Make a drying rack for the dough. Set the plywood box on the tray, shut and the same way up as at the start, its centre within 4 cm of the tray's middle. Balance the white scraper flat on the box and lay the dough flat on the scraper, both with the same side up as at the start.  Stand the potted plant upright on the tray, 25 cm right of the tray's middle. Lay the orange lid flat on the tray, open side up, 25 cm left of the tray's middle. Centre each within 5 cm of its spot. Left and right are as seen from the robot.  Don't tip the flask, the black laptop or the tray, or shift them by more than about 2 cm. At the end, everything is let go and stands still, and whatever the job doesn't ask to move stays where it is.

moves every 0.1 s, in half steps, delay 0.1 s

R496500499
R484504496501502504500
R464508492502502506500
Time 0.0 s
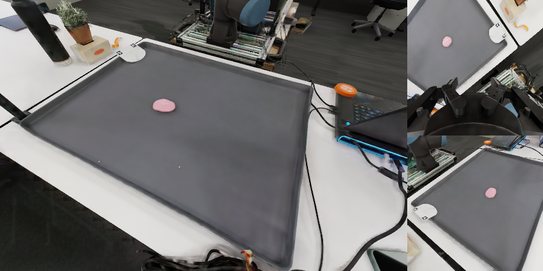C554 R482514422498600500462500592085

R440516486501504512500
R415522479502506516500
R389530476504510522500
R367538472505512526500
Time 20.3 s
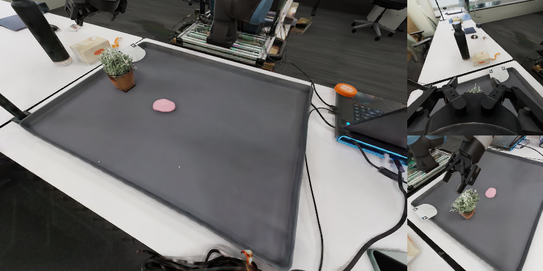C554 R417547393438562547567510574085

hold
R497508503501500496500
R484526517501502487500
R465552539500502471500
R446582565499502454500
R428612591494500437500
R416632612487496425500
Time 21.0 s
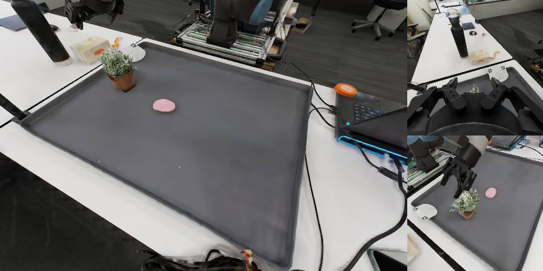C554 R414550396442566548567506574085

R409644626478494415500
R408648635467490414500
R408642637457486415500
R413630633447484424500
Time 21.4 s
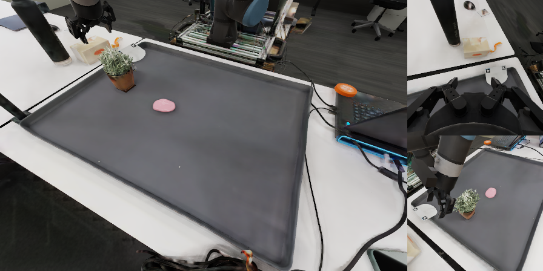C554 R403567411469586541564487575085

R418612628439482434500
R423592618437484447500
R432572603440486459500
R443554585448488471500
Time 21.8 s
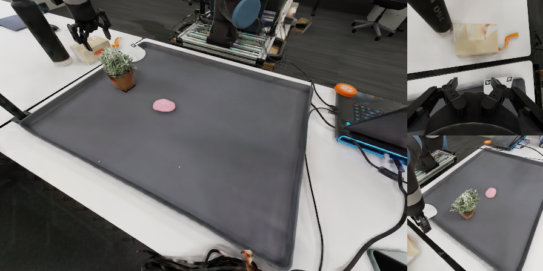C554 R392581426494598518555488583085

R458538564459492481500
R473524543474494489500
R484516525483498492500
R494512514493498496500
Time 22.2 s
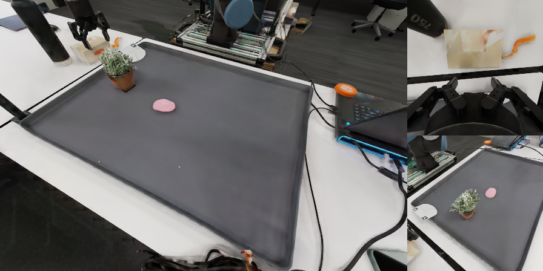C554 R387585435503600500551499586085

R498510507
R501508504
R502508501
R502506501
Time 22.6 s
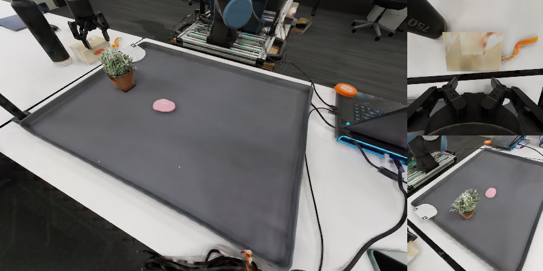C554 R386586436504600498550500586085

R502504501
hold
hold
hold
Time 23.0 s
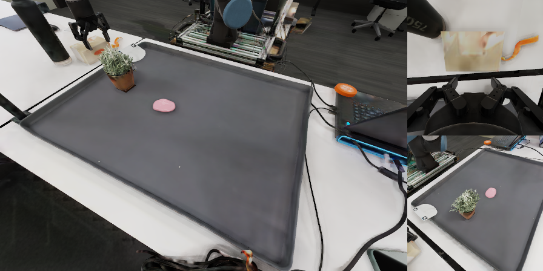C554 R386586436504600498550500586085

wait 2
R497506497500500500460
R493512496500500500460
R491524496500500500460
R491534496
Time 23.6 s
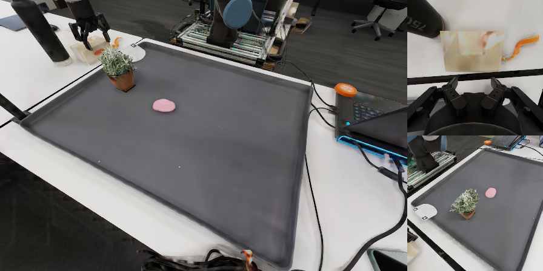C554 R386587436505600498550500586085

R491540498500500500462
R491538498500500500477
R488528503500500500490
R485518506500500500491
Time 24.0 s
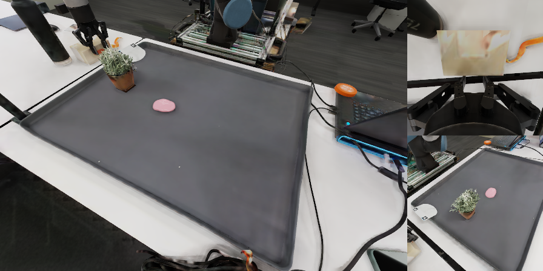C554 R385591436505600498550500586042

R485500506497500497500
R483484507496500495500
R485472506493500491500
R486464508493500490500
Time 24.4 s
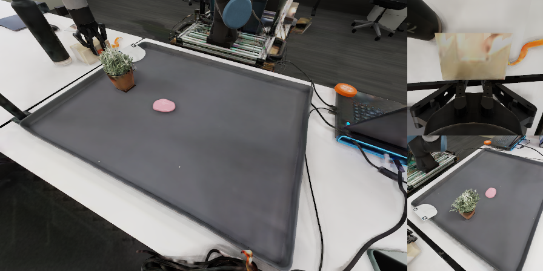C554 R383592437506600497550500586036

R486462508493500490500
R486462508493500490500
R487468506500500500500
R487476506505500511500
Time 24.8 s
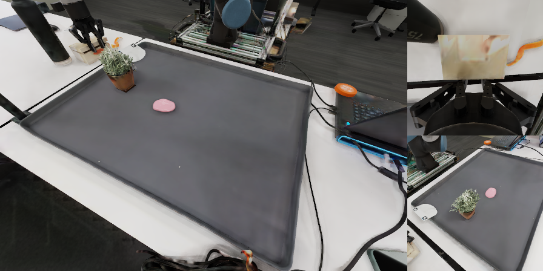C554 R382589438510599494550500586036

R489484505510500520500
R489488505513500525500
R490488503516500527500
R492488500517498529500
